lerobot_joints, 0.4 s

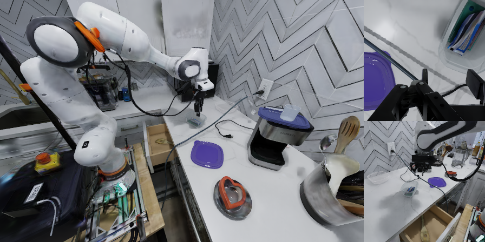R joints -11 -9 14 -125 1 122 50, 524 35 141, 6 -2 -100, 73 68 3, 55. Camera 157 -478 515, 35 74 -57, 90 -44 -2
{"j1.pos": -10.6, "j2.pos": -9.2, "j3.pos": 14.3, "j4.pos": -125.2, "j5.pos": 0.9, "j6.pos": 122.0, "j7.pos": 50.0, "grip.pos": 63}

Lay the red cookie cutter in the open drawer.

{"j1.pos": -8.6, "j2.pos": -21.8, "j3.pos": 9.0, "j4.pos": -136.9, "j5.pos": -0.1, "j6.pos": 126.7, "j7.pos": 25.2, "grip.pos": 63}
